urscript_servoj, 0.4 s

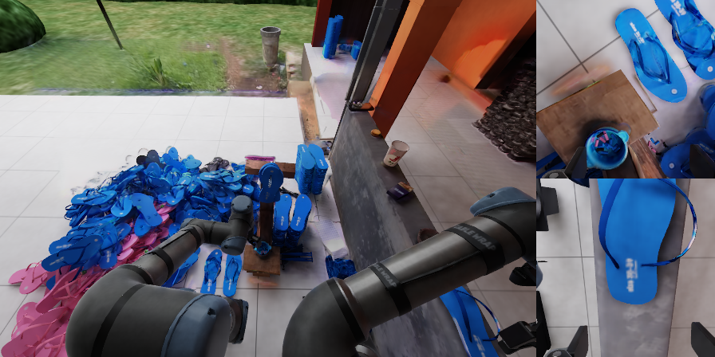R joints -160 -64 -97 -114 76 -70, -93 -566 638, -25 -1 -97, 2 -100 0, 88. L joints -98 -80 -143 -47 90 -155, 291 76 281, -1 0 -100, 55 84 0, 87. Camera -112 -6 1205, 65 -1 -76, 1 -100 2
servoj([-2.7855, -1.1178, -1.6986, -1.9826, 1.3265, -1.2217]) # right
rq_move(0) # right
servoj([-1.7077, -1.4020, -2.4941, -0.8215, 1.5690, -2.7026]) # left
rq_move(2) # left

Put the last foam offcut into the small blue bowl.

halt
